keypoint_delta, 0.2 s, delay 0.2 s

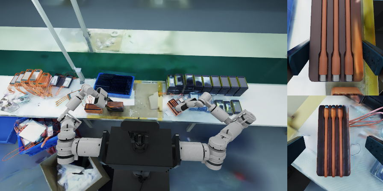R 306 1245 645, -27 86 43, 84 -1 54, 94. L -293 1275 658, 49 87 -3, -5 -1 -100, 68. Camera 1349, 0 86 51, 100 0 0

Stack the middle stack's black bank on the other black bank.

R496518498497500501505499504 L500511501501500541498498459
